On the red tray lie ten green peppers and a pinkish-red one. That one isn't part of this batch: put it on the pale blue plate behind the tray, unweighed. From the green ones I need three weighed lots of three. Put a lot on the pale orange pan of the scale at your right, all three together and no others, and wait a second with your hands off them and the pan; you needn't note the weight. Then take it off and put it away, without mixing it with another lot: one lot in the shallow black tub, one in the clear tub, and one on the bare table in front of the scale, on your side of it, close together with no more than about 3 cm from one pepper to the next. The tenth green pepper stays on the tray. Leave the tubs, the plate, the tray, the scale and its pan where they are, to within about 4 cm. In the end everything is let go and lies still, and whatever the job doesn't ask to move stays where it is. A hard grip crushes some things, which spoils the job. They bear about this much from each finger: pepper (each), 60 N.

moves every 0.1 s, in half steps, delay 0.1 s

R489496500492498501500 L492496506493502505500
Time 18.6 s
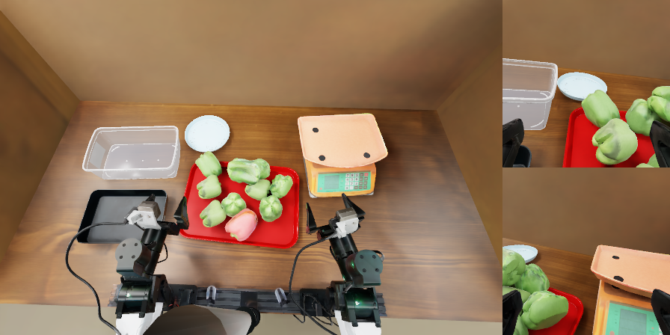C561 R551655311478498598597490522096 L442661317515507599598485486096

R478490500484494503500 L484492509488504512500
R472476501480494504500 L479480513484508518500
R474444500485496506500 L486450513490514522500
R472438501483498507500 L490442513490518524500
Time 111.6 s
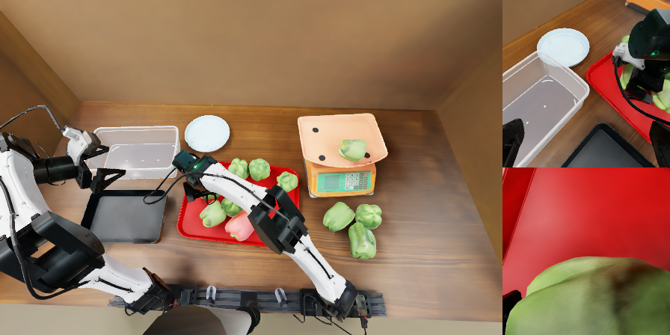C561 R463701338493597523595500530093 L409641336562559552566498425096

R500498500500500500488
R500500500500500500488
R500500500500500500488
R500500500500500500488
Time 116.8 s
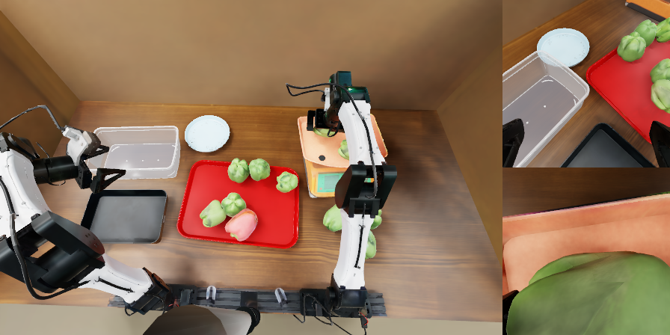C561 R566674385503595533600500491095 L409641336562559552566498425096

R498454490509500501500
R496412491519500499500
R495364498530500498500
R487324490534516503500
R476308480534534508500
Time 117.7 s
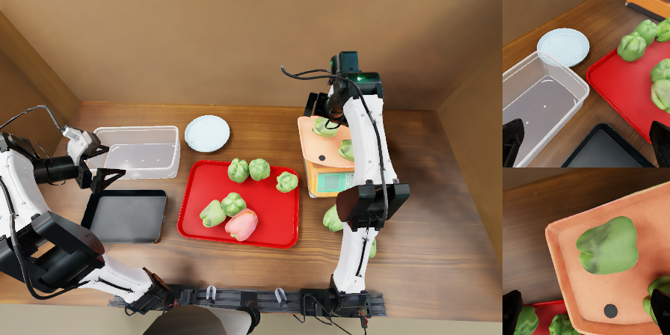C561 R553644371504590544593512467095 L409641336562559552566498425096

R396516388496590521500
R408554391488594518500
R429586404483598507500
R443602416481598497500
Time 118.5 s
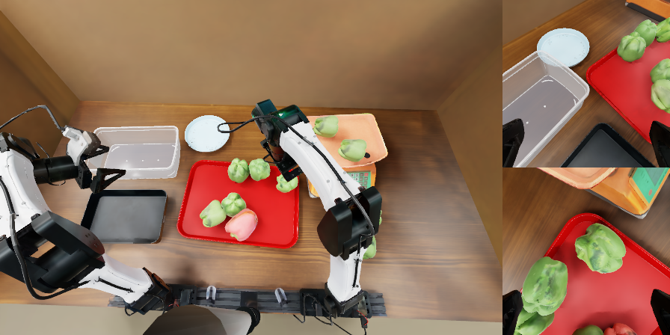C561 R525668342523596513542502409095 L409641336562559552566498425096

R492548491501536482500
R500522496503522486500
R507506501506512489500
R506502504506506489500
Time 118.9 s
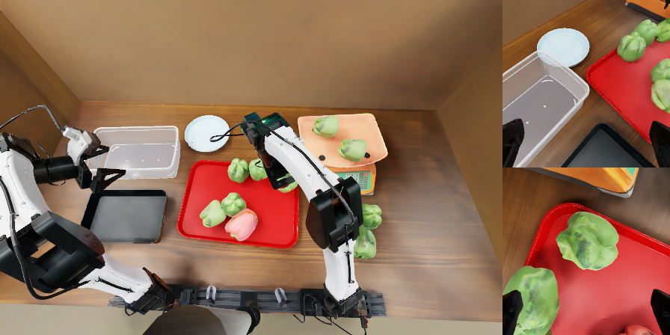C561 R524674340528596507529499404095 L409641336562559552566498425096

R506502504504502490500
R504502505504500490500
R503502503503498492500
hold
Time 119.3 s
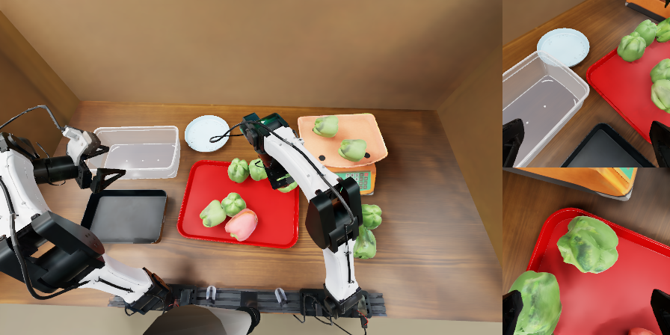C561 R524674341531595509528500404095 L409641336562559552566498425096

hold
hold
R499504498
R497504499
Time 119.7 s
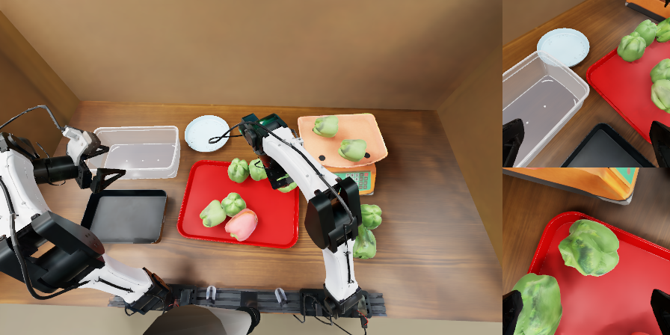C561 R525674341533594510528500404095 L409641336562559552566498425096

R499504498
hold
hold
hold
hold
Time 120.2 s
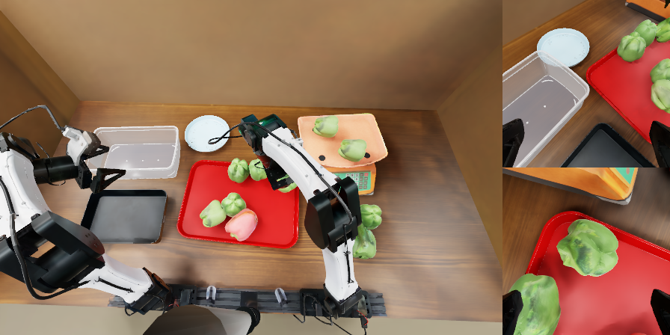C561 R525674341533594509528499404095 L409641336562559552566498425096

hold
R505508496501502502500
R509518492502504506500
R514524492505508507500
R515514494508510509500
R514506498514512513500
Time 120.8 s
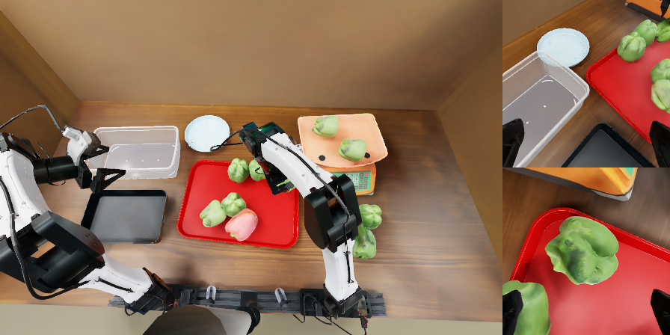C561 R526683339534594507528497404095 L409641336562559552566498425096

R518504501518516516500
R523516503517518519500
R524528505518520521500
R525534502514518518500
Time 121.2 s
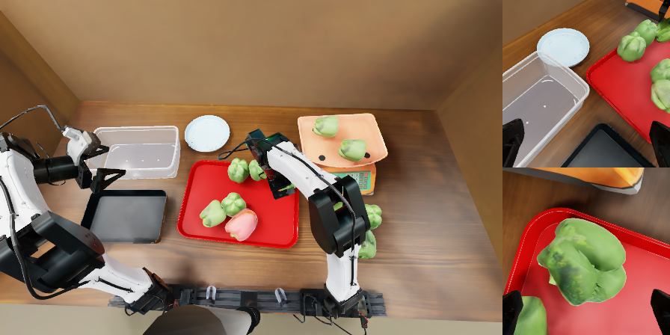C561 R528691340529595513521507403095 L409641336562559552566498425096

R524536501508514514500
R518526506507508510500
R515524509503506507500
R514522512500504506500
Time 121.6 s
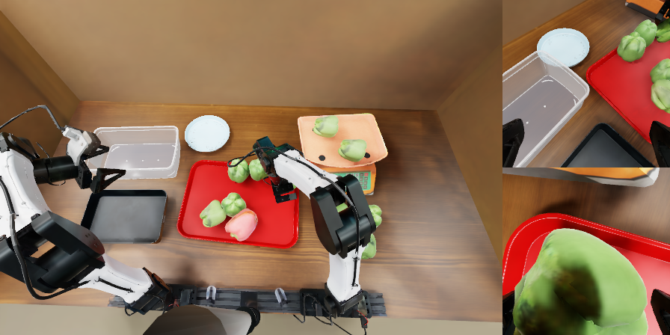C561 R531698341526595516516512402095 L409641336562559552566498425096

R509522516500504504500
R507520510
R505512507
R503502507
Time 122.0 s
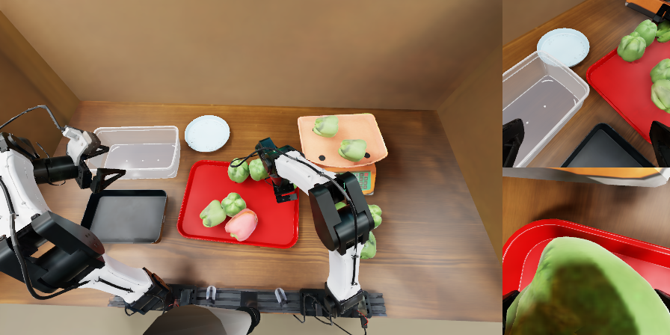C561 R532701342526595516515512402095 L409641336562559552566498425096

R503498507
R503498507
R503498507
R501498508
R498498505
